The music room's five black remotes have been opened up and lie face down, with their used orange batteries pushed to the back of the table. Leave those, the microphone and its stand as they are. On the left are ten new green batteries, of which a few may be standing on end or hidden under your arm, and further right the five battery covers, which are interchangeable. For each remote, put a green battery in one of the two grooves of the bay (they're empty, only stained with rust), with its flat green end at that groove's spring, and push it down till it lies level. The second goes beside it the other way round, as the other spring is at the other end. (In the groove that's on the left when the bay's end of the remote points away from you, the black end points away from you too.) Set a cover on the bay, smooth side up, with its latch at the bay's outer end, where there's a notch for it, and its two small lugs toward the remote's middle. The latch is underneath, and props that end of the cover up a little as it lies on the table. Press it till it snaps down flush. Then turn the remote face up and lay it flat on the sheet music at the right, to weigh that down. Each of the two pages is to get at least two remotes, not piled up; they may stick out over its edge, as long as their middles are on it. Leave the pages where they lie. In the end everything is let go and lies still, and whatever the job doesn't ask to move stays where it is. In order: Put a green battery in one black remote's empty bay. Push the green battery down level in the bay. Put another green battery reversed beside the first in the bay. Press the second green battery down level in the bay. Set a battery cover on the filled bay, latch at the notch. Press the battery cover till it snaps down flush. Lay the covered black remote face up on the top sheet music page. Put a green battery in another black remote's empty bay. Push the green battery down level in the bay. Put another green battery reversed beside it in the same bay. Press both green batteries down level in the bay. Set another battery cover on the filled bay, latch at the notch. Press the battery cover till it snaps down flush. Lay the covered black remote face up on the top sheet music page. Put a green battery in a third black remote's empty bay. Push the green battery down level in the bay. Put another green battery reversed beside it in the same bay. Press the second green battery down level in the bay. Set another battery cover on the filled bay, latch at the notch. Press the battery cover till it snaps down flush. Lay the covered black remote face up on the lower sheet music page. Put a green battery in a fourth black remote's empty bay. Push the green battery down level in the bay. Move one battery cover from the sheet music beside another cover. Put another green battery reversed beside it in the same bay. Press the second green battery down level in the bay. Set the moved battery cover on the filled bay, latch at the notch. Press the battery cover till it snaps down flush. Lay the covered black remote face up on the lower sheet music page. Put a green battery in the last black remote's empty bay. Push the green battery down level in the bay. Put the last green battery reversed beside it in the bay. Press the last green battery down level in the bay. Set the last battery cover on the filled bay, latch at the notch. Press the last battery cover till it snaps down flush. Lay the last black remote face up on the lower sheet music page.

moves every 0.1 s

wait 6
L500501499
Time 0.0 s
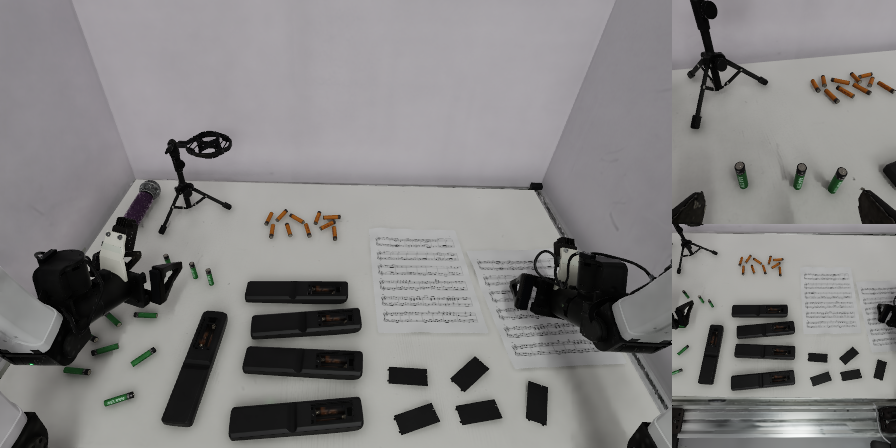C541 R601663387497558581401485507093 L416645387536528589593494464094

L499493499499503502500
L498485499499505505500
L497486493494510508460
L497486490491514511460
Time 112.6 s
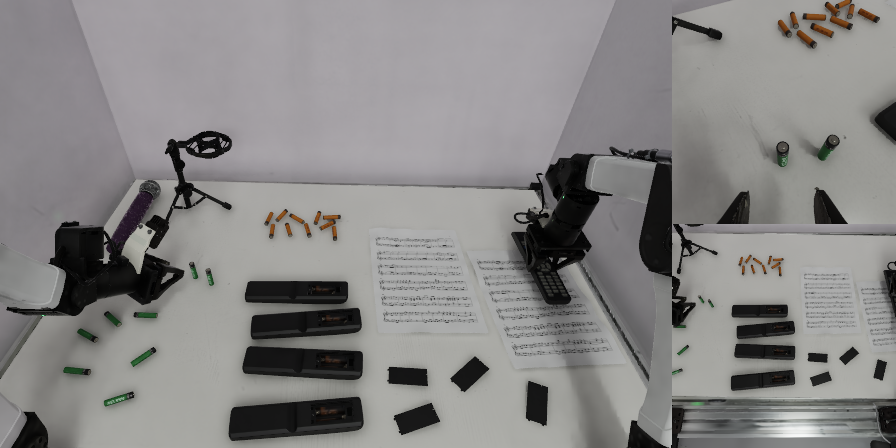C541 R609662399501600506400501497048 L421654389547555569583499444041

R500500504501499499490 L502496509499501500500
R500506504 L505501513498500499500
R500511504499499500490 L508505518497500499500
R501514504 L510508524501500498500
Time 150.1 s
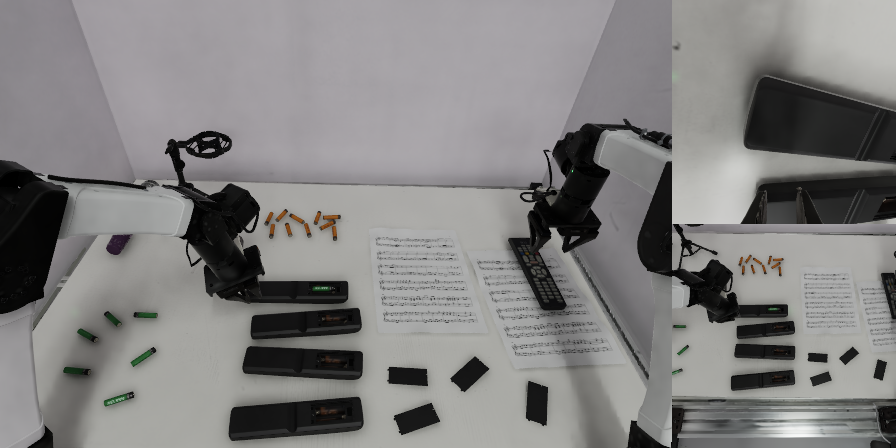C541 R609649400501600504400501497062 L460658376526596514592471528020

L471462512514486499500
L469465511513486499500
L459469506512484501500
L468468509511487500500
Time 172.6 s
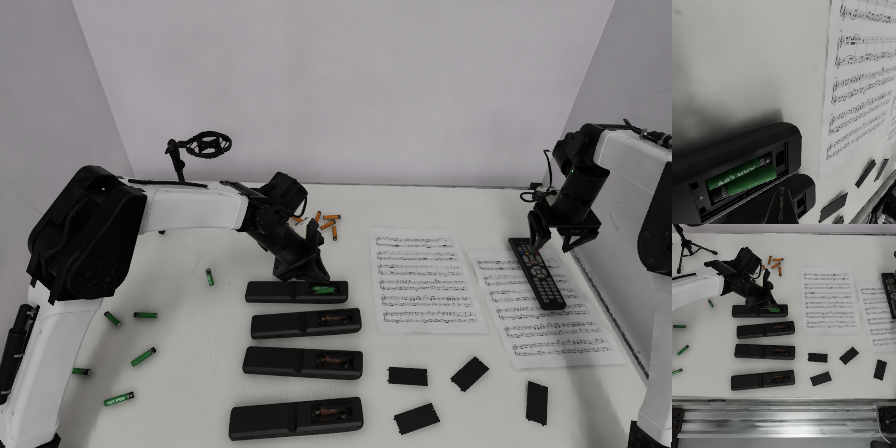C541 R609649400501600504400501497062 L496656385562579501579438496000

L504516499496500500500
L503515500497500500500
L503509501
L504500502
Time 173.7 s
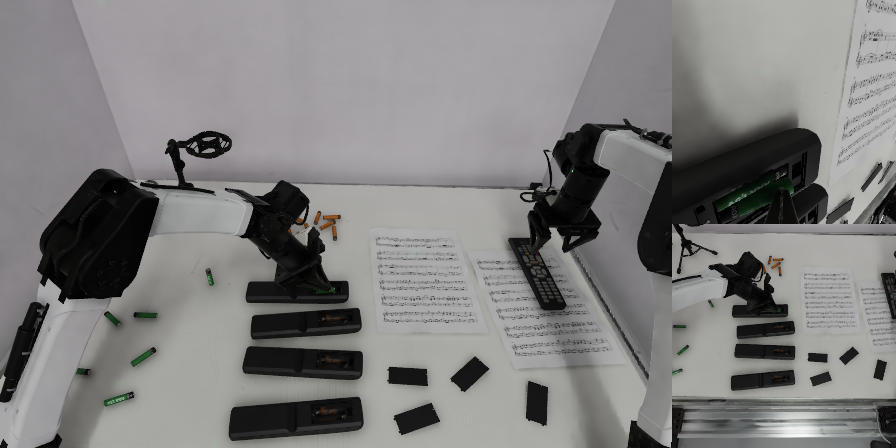C541 R609649400501600504400501497062 L497661385562579499579438499000

L501497501
L501498500
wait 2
L500501500
L500503499499500500500
L500506499
L500509498498501500500
L500512497
L500515496497501501500
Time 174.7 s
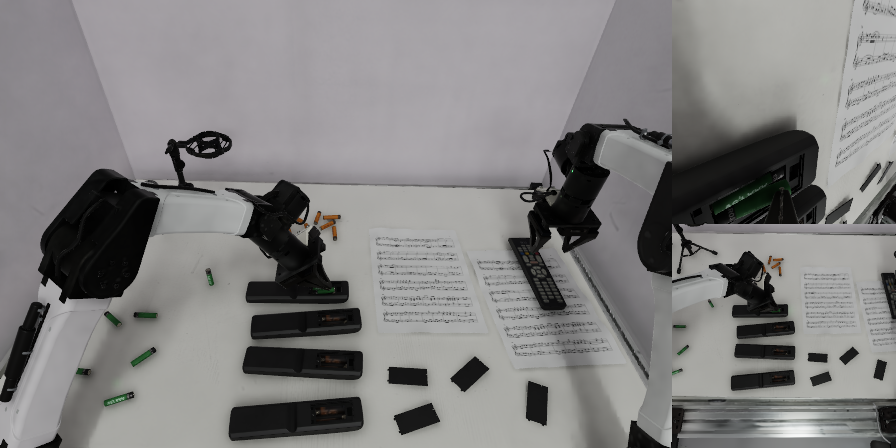C541 R609649400501600504400501497062 L497661385562578499578438499000

L500514496497501501500
L499514496497501501500
L499516496497501501500
L498516496497501502500
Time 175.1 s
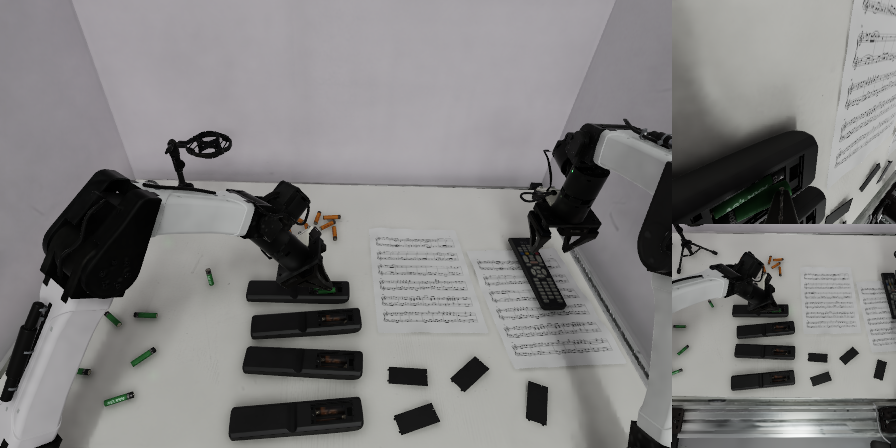C541 R609649400501600504400501497062 L498661385563578498578437498000

L498516496497501502500
L497515495497501502500
L497515495497501502500
L496515495497501503500
L496515495497501503500
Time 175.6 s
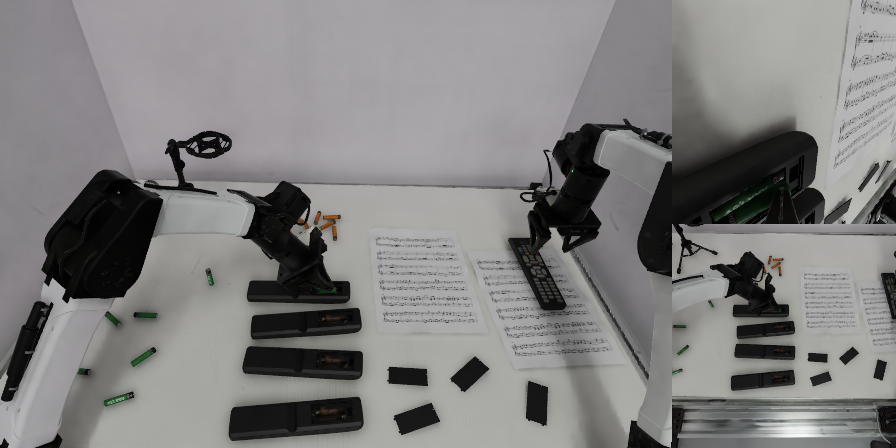C541 R609649400501600504400501497062 L498661386563577498577437498000

L496515495497500503500
L495514495497500503500
L495513495498500503500
L495513496498500503500
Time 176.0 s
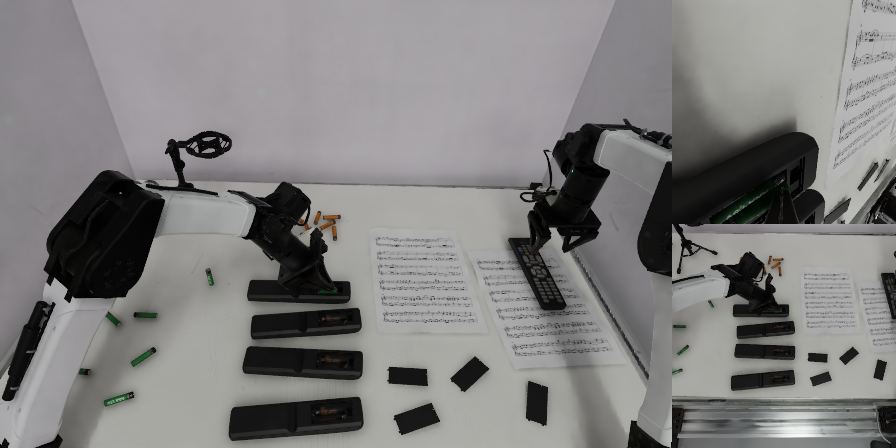C541 R609649400501600504400501497062 L499662385564577497577436498000

L495512496498500503500
L494508496499500503500
L494508496498499504500
L494508496498499504500
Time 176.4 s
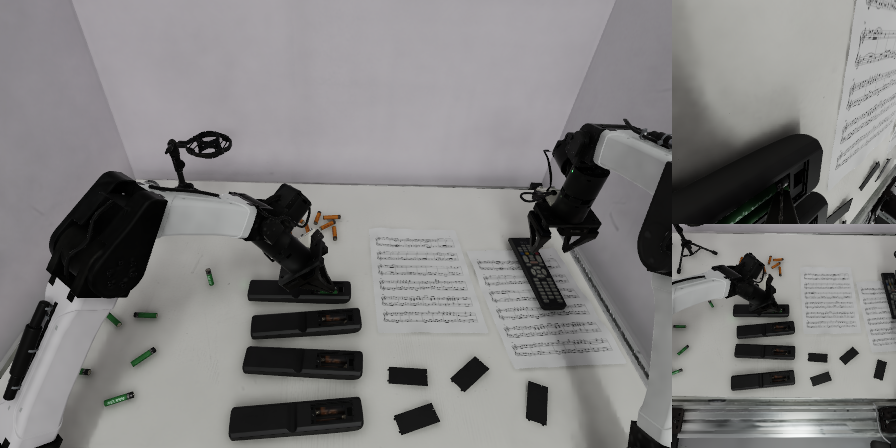C541 R609649400501600504400501497062 L499662385564577496577436498000

L494508496498499503500
L494507497499499503500
L494507497499499503500
L495507497499499503500
L494507497499499503500
L494507497499499503500
L494507497499499503500
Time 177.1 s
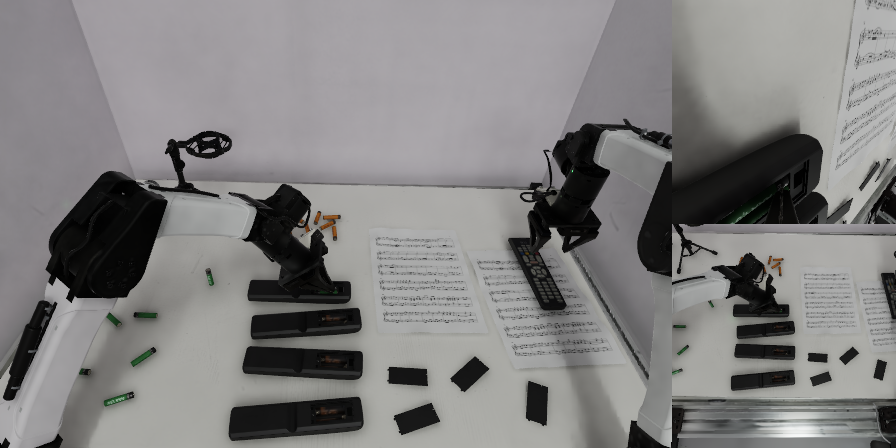C541 R609649400501600504400501497062 L499663385564576497576435498000

L495507497498499503500
L495507497498499503500
L495507497498499503500
L495507497498499503500
L496499498500499502500
L497492499501499501500
L498479500503499500500
L499467502505499498500
L500451504507499497500
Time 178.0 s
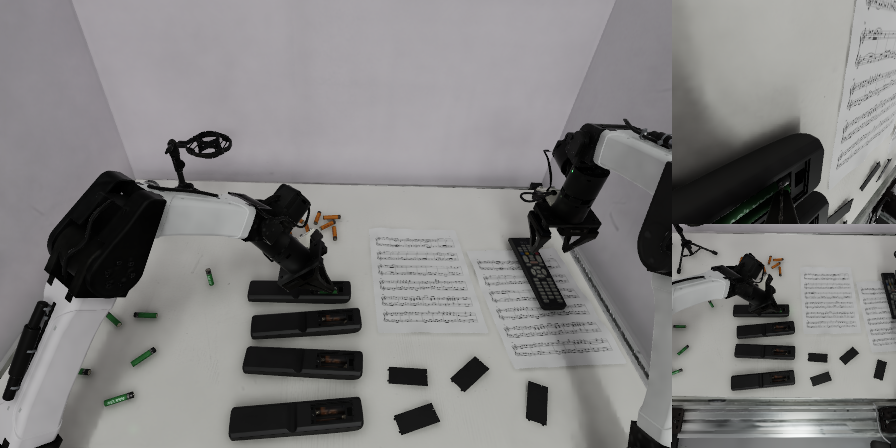C541 R609649400501600504400501497062 L498662385564577497577436498000

L503436507509499495500
L506433506509501494500
L511431507510503492500
L517442505511508493540
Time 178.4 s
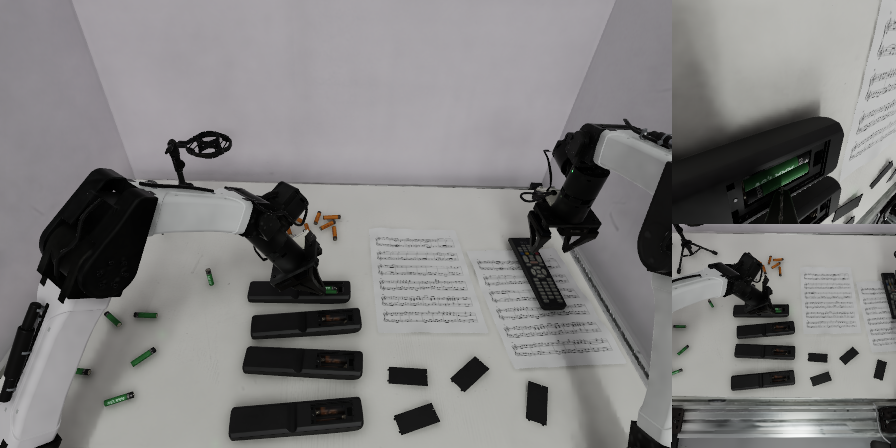C541 R609649400501600504400501497062 L494661383557582496582443500005

L522453502511512494540
L528455496513518496535
L529463486512521498507
L533466483513524499500
